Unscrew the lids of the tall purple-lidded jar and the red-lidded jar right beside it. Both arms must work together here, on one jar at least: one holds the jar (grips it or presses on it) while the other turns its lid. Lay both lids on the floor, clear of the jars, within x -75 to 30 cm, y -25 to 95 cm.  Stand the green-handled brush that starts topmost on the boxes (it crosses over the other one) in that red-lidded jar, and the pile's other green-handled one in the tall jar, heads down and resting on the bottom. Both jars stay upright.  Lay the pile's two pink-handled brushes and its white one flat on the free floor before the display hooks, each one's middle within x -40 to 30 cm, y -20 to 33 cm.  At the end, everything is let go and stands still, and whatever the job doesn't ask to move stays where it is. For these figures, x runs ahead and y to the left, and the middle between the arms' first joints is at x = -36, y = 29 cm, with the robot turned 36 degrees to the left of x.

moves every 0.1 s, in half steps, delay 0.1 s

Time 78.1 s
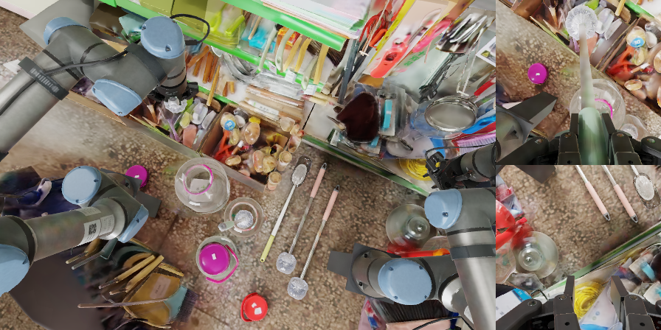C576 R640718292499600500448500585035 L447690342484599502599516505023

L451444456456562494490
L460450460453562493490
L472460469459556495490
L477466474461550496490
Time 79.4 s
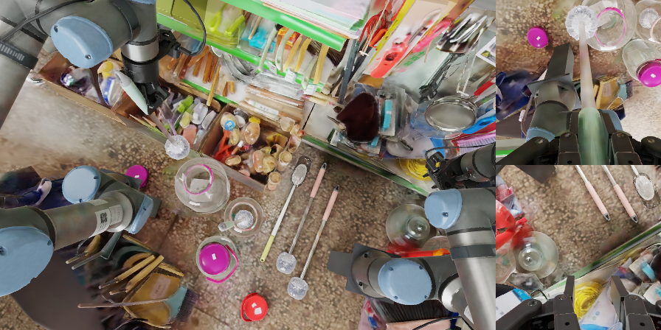C576 R640718292499600500448500585035 L439677329480593470584501446023

L556506409
L562510396
L560512400
L537534434
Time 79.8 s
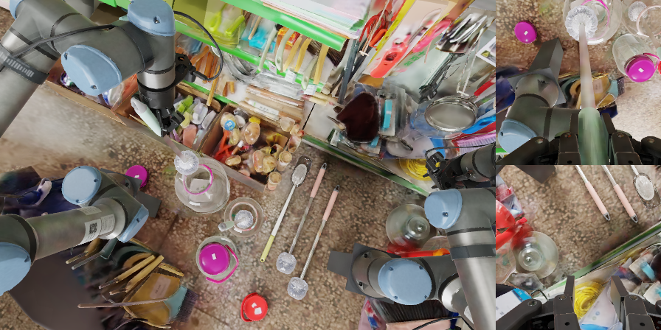C576 R640718292499600500448500585035 L449679312480593470584501446023

L519554467499500498490
L503568494
L503566496
L501564497
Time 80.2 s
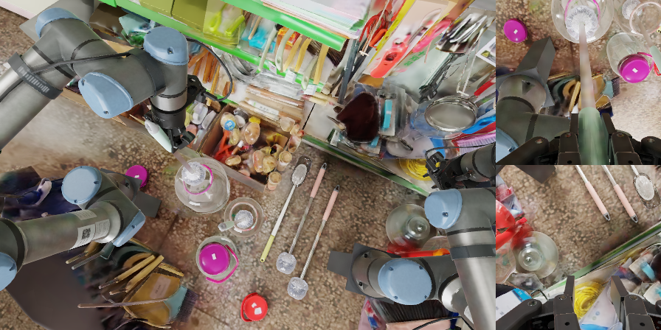C576 R640718292499600500448500585035 L451690308481593470584500446023

L500564500
L500564500
L500566500
L502566499
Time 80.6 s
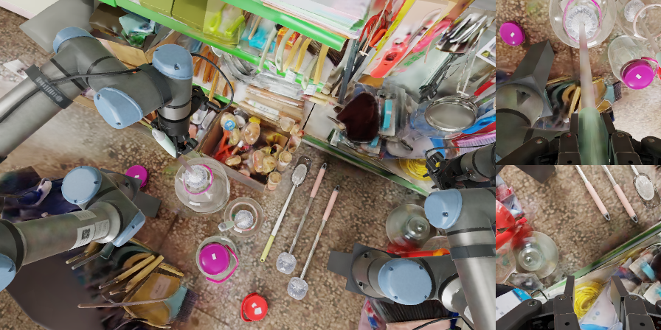C576 R640718292499600500448500585035 L451702308481593470584500446023

L502566499
L499572498
L497580495
L495600491502500499490
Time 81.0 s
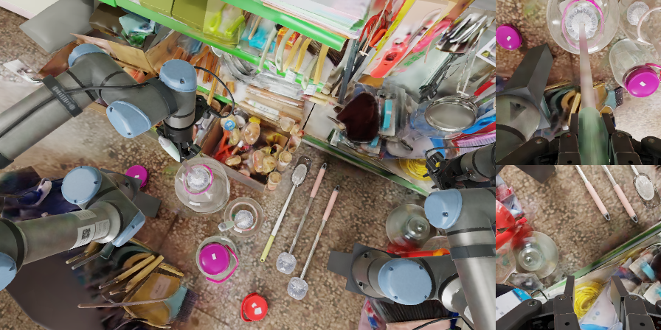C576 R640718292499600500448500585035 L451715308481593470584500446023

L493616488504500498490
L492624486505500497490
L491624487
L491624487504500498490
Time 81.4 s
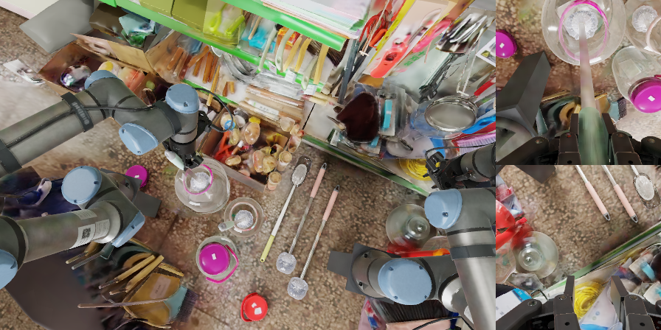C576 R640718292499600500448500585035 L450737306482594472584500446023

L490626485504500498490
L491622484504500495490
L490620485
L491596487504500498490
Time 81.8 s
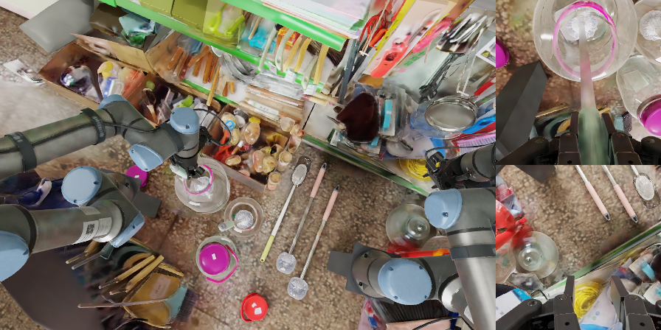C576 R640718292499600500448500585035 L448759303484595474584499446023

L492576489504500498490
L495546491
L496532493
L500514496502500499533
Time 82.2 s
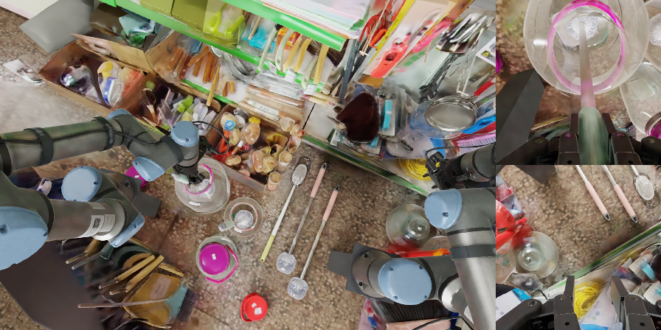C576 R640718292499600500448500585035 L447770302485596476584500446023

L499506498500500500533
L500500500500500500533
L500498500500500500524
L500498500500500500511
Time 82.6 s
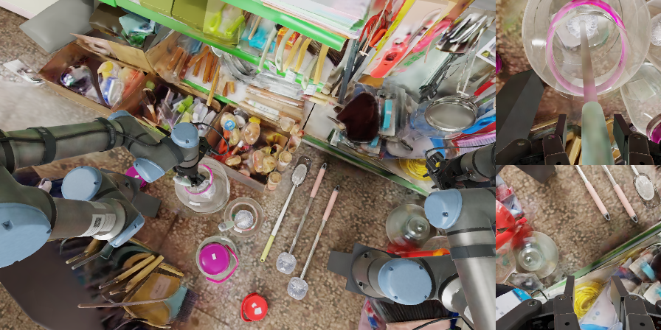C576 R640718292499600500448500585035 L447771301485596476584500446056

hold
hold
hold
hold
